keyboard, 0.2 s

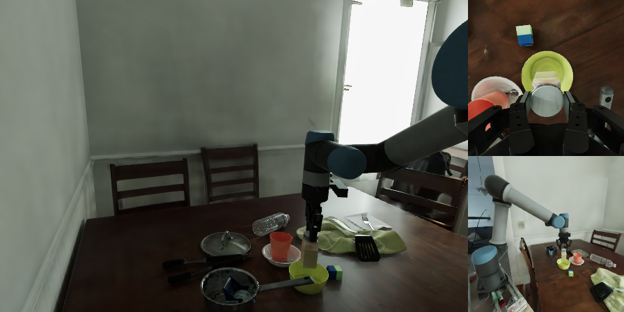R 240 413 809, 0 100 0, -7 0 -100, 42. Camera 593, 1 22 97, 100 -2 0

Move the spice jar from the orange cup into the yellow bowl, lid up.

> d1 f11 x40
